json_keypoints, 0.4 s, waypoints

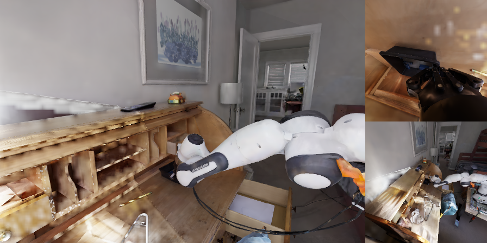R 875 146 41, 59 -12 -80, -16 95 -26, 7. Camera 167 679 543, 75 -63 -21, -64 -76 -1
{"arm": {"points": [804.8, 160.8, 136.9, 877.6, 133.3, 44.5, 873.3, 159.1, 37.5]}}

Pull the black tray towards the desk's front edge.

{"arm": {"points": [762.7, 145.2, 170.3, 835.2, 121.8, 77.0, 831.9, 140.9, 71.8]}}
